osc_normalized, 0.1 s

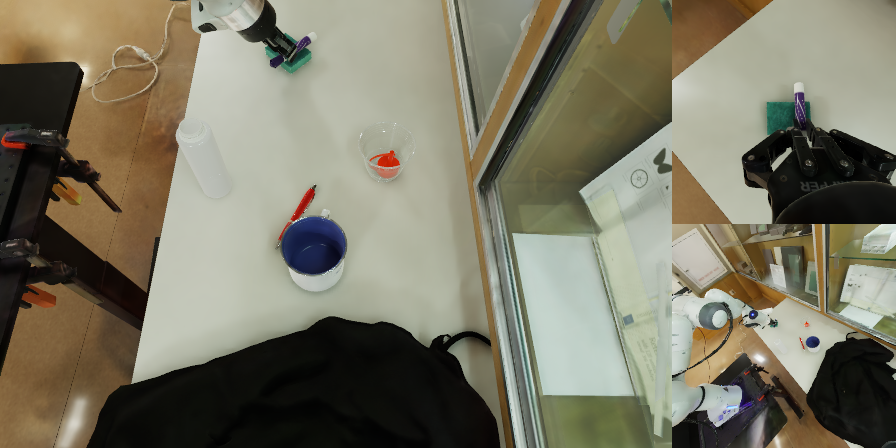R 584 330 35, 36 31 -88, 65 -76 0, 17. Camera 643 -399 697, 2 45 -89, 100 -6 -1

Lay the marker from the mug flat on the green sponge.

[0.000, 0.000, 0.000, 0.000, 0.000, 0.000, 0.99]
